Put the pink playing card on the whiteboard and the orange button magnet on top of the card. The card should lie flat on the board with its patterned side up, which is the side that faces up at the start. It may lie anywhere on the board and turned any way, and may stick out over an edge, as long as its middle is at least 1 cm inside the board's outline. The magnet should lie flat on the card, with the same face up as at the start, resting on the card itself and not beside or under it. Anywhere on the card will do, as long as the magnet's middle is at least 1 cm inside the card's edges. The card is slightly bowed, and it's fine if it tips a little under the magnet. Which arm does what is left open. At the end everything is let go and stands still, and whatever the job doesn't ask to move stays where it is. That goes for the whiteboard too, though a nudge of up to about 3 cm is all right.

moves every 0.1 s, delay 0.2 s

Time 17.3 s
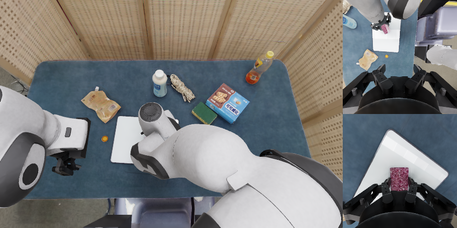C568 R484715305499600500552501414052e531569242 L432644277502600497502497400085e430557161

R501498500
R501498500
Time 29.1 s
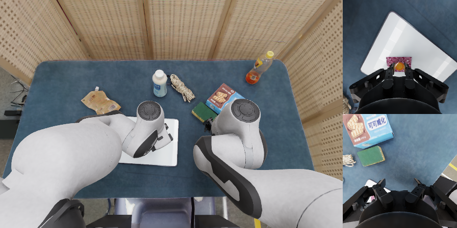C568 R544687296500600501551501414085e555550206 L483712305500600500414499449027e446564240

hold
L500498499
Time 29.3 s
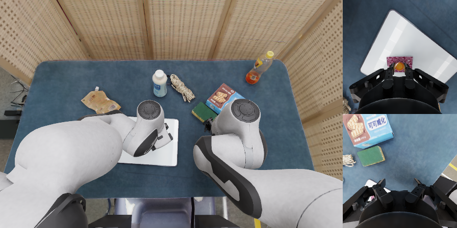C568 R544687296500600501551501414085e555550207 L484714305500600499414500449027e446564241

L499497499
L499497499
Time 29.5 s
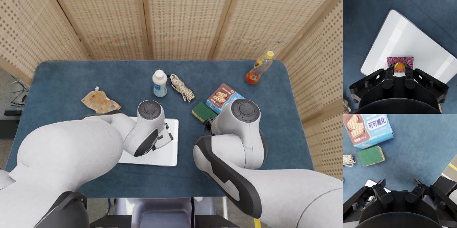C568 R544687296500600501551501414085e555550207 L484714306500600499414500450027e446565241

L499497499
L499497499
L499497499
L499497499
L499497499
L499497499
L499497499
L499497499
L499498498
L499498498
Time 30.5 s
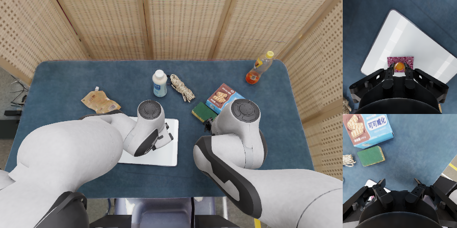C568 R544687296500600501551501414085e555550207 L484714306500600500414500450027e446565241

L498499497
L498500497
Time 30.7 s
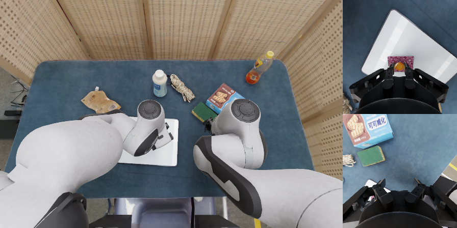C568 R544687296500600501551501414085e555550207 L484713306500600500414500450027e446564241

L498500497
L499500497
